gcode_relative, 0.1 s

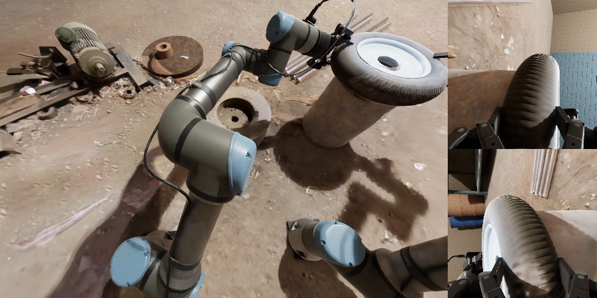R 513 -723 380, 56 68 -48, -32 -36 -88, 73. L 615 -445 379, 14 -92 -38, 7 -37 93, 74. Camera 63 28 772, 44 -2 -90, -7 -100 -1

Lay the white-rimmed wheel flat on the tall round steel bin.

T1 G91 G1 X0.0 Y0.5 Z-1.0 A0.0 B0.0 C0.0 S63.3
T2 G91 G1 X-1.0 Y0.1 Z-1.8 A0.0 B0.0 C0.0 S63.5
